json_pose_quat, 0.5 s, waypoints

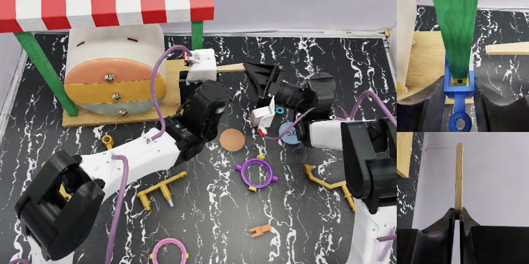R 523 -98 143, 36 93 1, -1 0 100, 8. L 465 23 154, 96 9 -28, 9 -100 1, 33. Camera -7 10 853, 44 1 -90, 3 -100 0
{"right": {"position": [0.523, -0.098, 0.143], "rotation": [0.132, 0.127, 0.693, 0.697], "gripper": 0.008}, "left": {"position": [0.465, 0.023, 0.154], "rotation": [0.024, -0.799, -0.041, -0.599], "gripper": 0.033}}

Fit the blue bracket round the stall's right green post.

{"right": {"rotation": [0.132, 0.124, 0.694, 0.697], "gripper": 0.000}, "left": {"position": [0.485, 0.025, 0.157], "rotation": [0.033, -0.798, -0.040, -0.601], "gripper": 0.000}}
